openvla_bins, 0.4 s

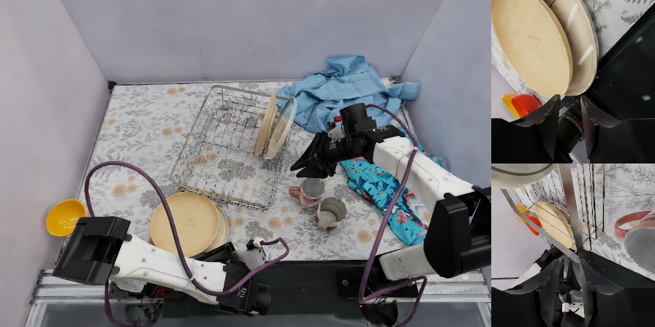R 141 15 793, -68 19 70, 62 66 43, 24. L -104 247 751, -16 -13 98, 42 89 19, 25. Camera 849, -2 -51 -86

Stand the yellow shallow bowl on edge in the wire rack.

128 128 128 128 128 128 68 128 128 128 127 129 129 71
